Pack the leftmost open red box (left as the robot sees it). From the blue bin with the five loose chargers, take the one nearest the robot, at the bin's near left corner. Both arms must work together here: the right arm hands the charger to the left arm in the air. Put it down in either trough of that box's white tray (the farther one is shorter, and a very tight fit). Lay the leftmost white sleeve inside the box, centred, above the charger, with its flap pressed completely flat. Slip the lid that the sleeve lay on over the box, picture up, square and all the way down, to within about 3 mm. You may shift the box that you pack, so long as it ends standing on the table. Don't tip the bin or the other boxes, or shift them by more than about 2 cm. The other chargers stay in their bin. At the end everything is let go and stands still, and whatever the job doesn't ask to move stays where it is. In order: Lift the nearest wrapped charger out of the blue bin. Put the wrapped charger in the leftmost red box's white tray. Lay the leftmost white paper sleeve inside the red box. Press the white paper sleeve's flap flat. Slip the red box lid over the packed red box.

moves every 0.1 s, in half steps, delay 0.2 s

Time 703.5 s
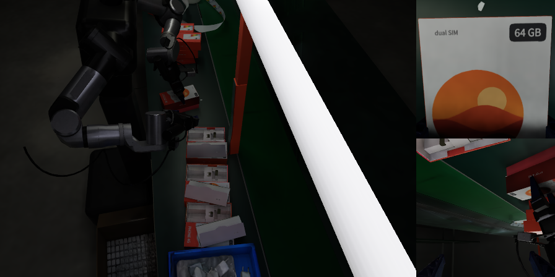C552 R478735465529562573407500537079e394678400 L466782535526596510535500406091e455699592

L498526500e502500498
L500522502
L500512502498500500514
L498504500498500500513
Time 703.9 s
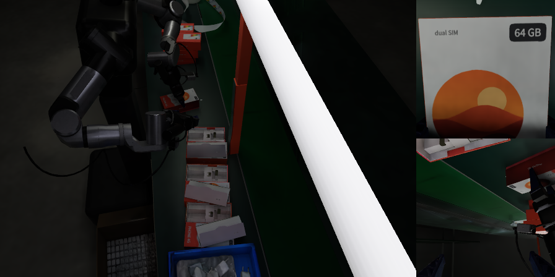C552 R478735465529562573407500537079e394678400 L466787535526596510535500406091e455700591

L500500502500500500511
hold
hold
hold
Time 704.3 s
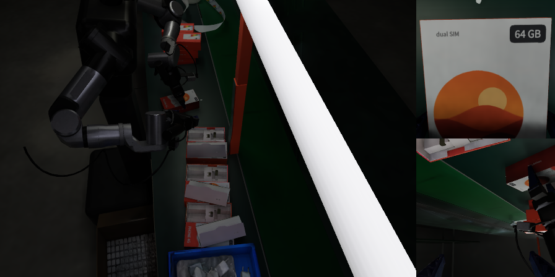C552 R478735465529562573407500537079e394678400 L466788535525596509535500406102e455700592

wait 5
L502480500
L500458500
L504434497
L502422498
L505428495
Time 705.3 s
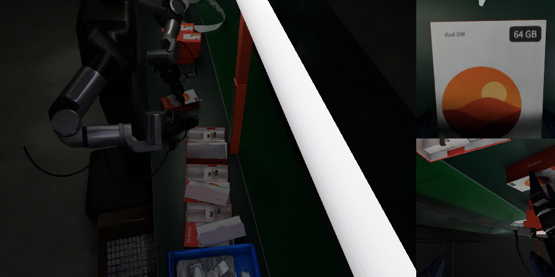C552 R478735465529562573407500537079e394678400 L465781536524596510535501406102e456698592

L504438497
L504458497e524458496
L504470497e525456494
L504486501
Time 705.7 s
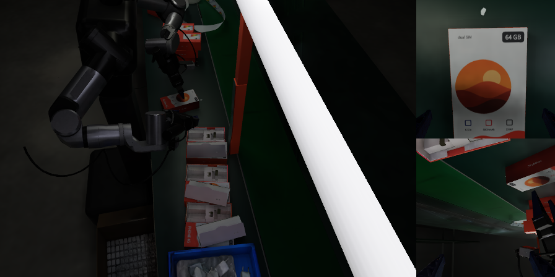C552 R478735465529562573407500537079e394678400 L465768535525596509536500407102e459692593

L500496502
hold
hold
hold
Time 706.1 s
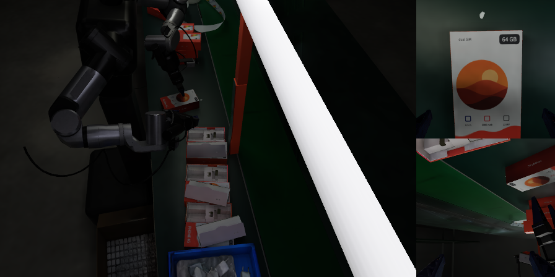C552 R478735465529562573407500537079e394678400 L466767535525596509535500406102e462688592

hold
hold
hold
hold
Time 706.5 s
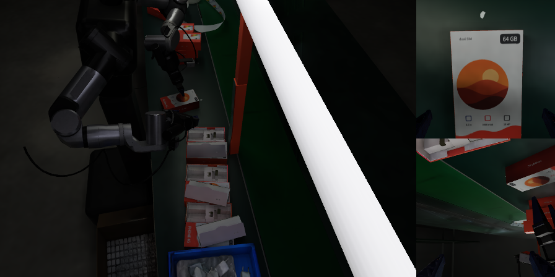C552 R478735465529562573407500537079e394678400 L465767535525596509535500406102e462688592

hold
hold
hold
hold
